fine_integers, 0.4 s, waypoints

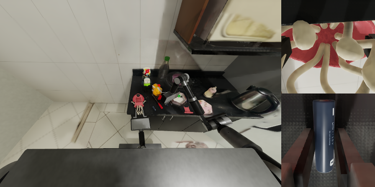R 543 -251 16, -1 1 -100, 47 -88 -1, 12. L 471 8 24, 99 9 7, -9 100 0, 52. Base. Head 0 52. Camera 146 1 665, 63 -1 -78, 0 -100 0
54335,-25118,1645,-30393,-7571,46,1242,47124,804,2425,-661,15006,694,5189,0,0,0,-2,8996

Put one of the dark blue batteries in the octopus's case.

54128,-25463,2817,-30462,-7564,216,167,47125,825,2429,-667,15005,698,1120,-1,-1,-1,0,8988
